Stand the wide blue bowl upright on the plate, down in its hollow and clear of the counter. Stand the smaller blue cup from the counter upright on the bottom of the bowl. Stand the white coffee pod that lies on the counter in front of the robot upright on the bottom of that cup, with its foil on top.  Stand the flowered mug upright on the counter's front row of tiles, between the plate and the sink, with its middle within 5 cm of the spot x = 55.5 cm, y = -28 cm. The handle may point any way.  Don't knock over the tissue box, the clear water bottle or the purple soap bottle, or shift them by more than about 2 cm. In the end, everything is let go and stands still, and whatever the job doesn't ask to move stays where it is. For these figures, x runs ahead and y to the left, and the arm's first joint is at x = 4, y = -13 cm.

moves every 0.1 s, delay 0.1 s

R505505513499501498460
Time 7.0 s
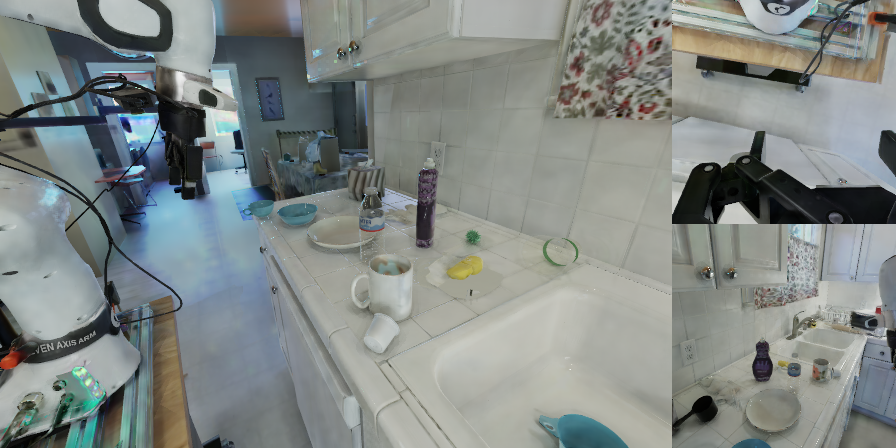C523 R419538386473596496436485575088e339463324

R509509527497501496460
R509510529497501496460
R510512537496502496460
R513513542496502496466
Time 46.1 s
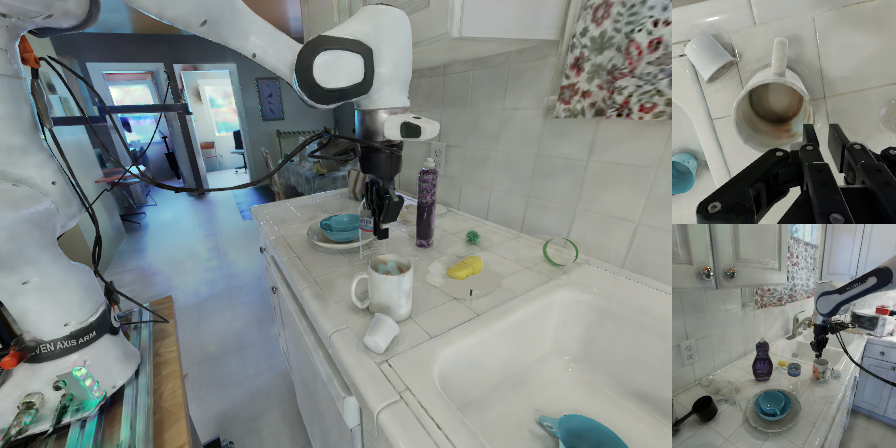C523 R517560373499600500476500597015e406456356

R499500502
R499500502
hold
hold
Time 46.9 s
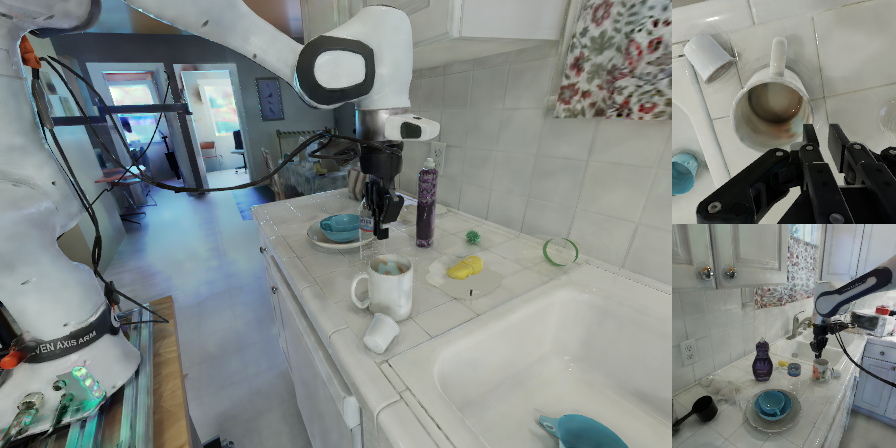C523 R517561374499600500476500597017e406456357

R500527500500500499518
R502530500500500498509
R503528500
R503525501
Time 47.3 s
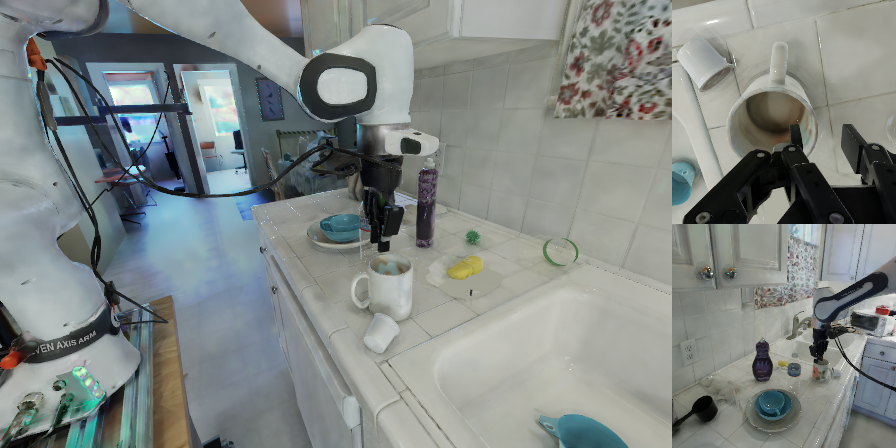C523 R517567373497600499476500597037e408457357

R503521501
R502518501501500497500
R502515501501500497500
R502513501501500497500
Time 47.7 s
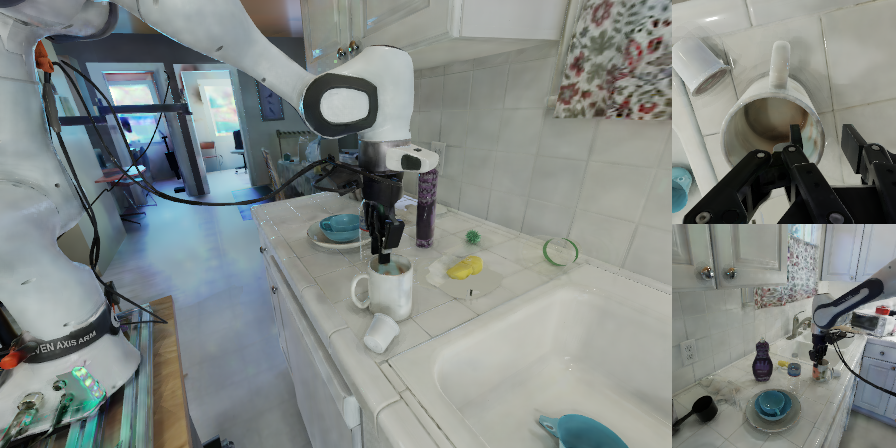C523 R517573373497600499476501597037e411458358

R502513502501500497500
R502513502501500497500
R502511502502500497500
R502509502502500497500
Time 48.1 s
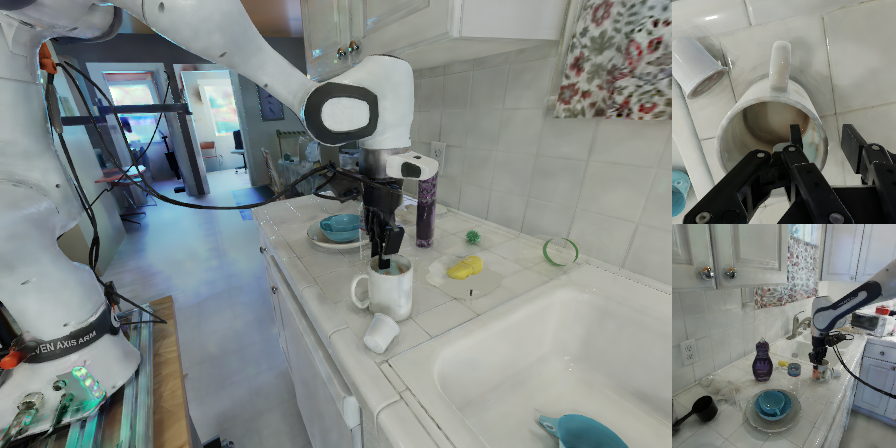C523 R517576373497600498476501597037e412459358

R502506501502500497500
R502504502502500497500
R502503502502500497500
R502503502502500497500
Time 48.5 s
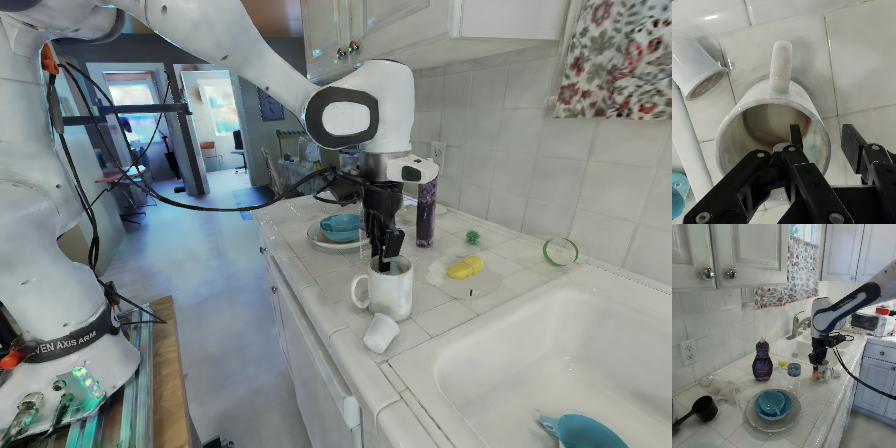C523 R517577373497600498476501597037e413459358

R501503502502500497500
R499502502
R498500502
R498498502
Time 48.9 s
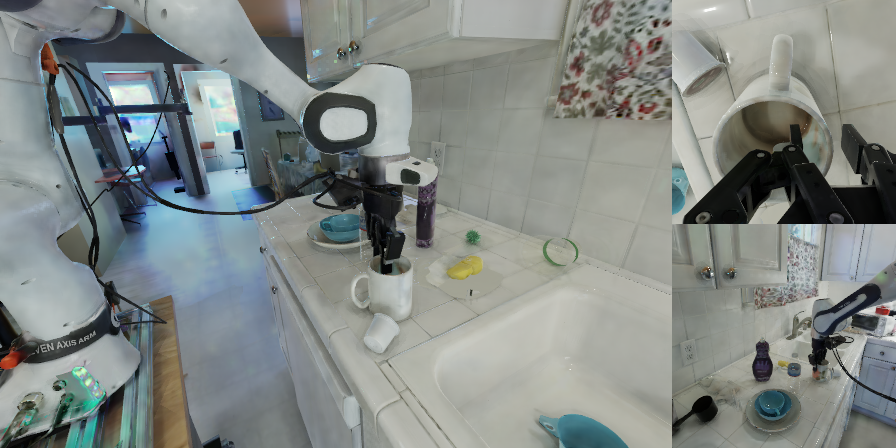C523 R518578373500600499476501597037e413459358

R498497501
R498496501
R498497500
R499498500
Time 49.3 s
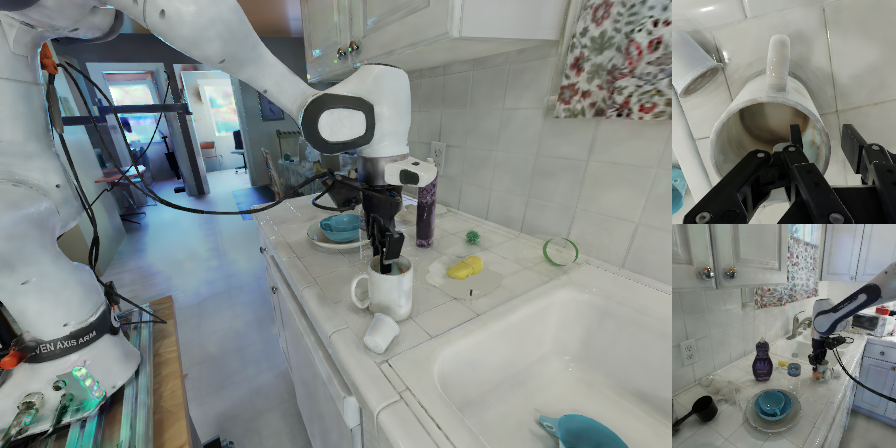C523 R518578374500600500476500597037e412459358

hold
hold
hold
hold
R500500500500500501464
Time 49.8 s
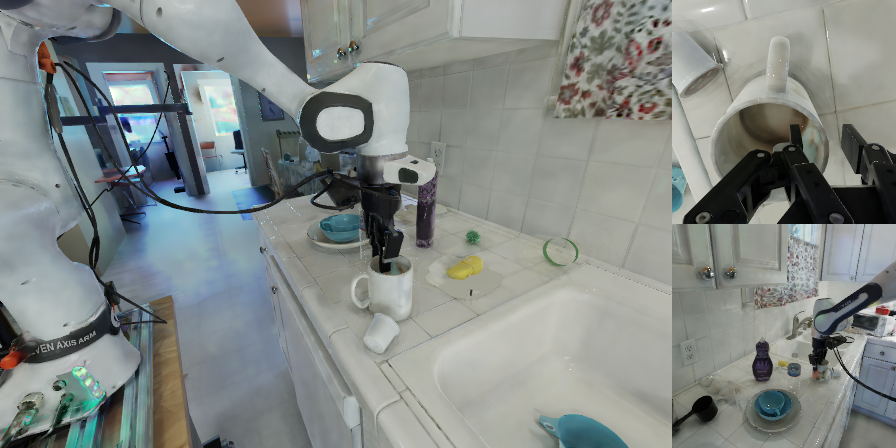C523 R517577374500600500476500597037e412459358

R500500500500500501464
R500500500500500501467
R500500499499500501476
R500500499499500501486
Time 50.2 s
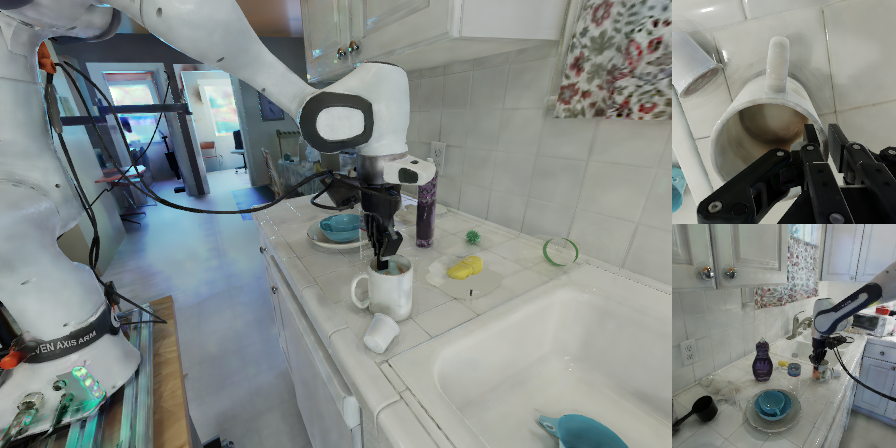C523 R517577374500600500476500597011e412459358

R500500500499500500494
R500490500499499500494
R499480501499497500494
R489473509499494500494
